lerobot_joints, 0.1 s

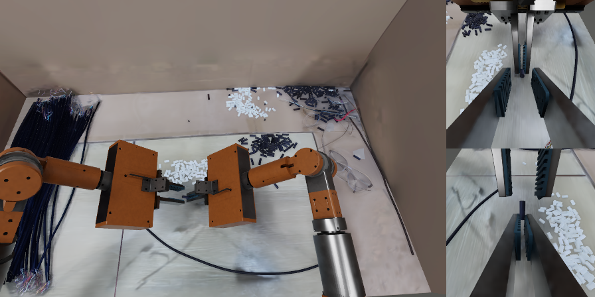R joints 135 -107 -79 -52 24 93 -85, 515 31 60, -1 70 -72, 100 0 -1, 4. L joints -117 -96 112 -88 -45 92 56, 517 67 86, 0 -70 -71, -100 0 1, 24. Camera 379 -3 615, 43 -7 -90, -5 -100 5
{"right_j1.pos": 134.7, "right_j2.pos": -107.2, "right_j3.pos": -78.6, "right_j4.pos": -52.5, "right_j5.pos": 24.1, "right_j6.pos": 93.2, "right_j7.pos": -84.6, "right_grip.pos": 5, "left_j1.pos": -116.7, "left_j2.pos": -96.1, "left_j3.pos": 111.6, "left_j4.pos": -87.7, "left_j5.pos": -44.8, "left_j6.pos": 92.2, "left_j7.pos": 55.7, "left_grip.pos": 28}

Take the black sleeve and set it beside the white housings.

{"right_j1.pos": 134.7, "right_j2.pos": -107.2, "right_j3.pos": -78.6, "right_j4.pos": -52.5, "right_j5.pos": 24.1, "right_j6.pos": 93.2, "right_j7.pos": -84.6, "right_grip.pos": 0, "left_j1.pos": -116.4, "left_j2.pos": -96.3, "left_j3.pos": 111.9, "left_j4.pos": -87.8, "left_j5.pos": -44.4, "left_j6.pos": 92.0, "left_j7.pos": 55.7, "left_grip.pos": 26}
